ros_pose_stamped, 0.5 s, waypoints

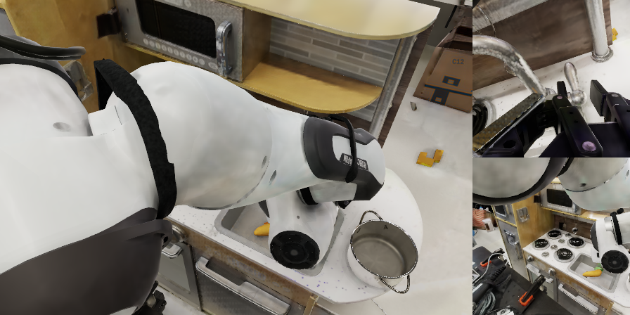R 774 -246 180, 87 14 -47, -3 -94 -34, 31. Camera 220 -361 832, 56 34 -76, 52 -85 0
pose: {position: {x: 0.7740, y: -0.2464, z: 0.1796}, orientation: {x: -0.852, y: 0.098, z: -0.495, w: 0.140}}
gripper: {position: 0.0308}

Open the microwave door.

pose: {position: {x: 0.7160, y: -0.2242, z: 0.2072}, orientation: {x: -0.848, y: 0.155, z: -0.483, w: 0.156}}
gripper: {position: 0.0441}
